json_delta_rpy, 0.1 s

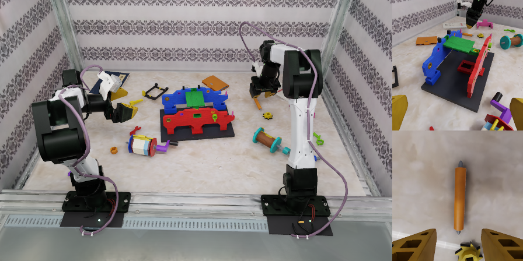R 478 -254 63, 25 6 -97, 22 -98 0, 39. L 269 225 189, 48 -83 -29, -86 -50 0, 92. Camera -534 -14 820, 73 2 -69, 2 -100 0

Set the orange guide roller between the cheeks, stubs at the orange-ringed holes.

{"right": {"position": {"x": 1.7, "y": 0.0, "z": -5.4}, "rotation": {"roll": 0.0, "pitch": -0.2, "yaw": -0.2}, "grip": 0.41}, "left": {"grip": 1.00}}
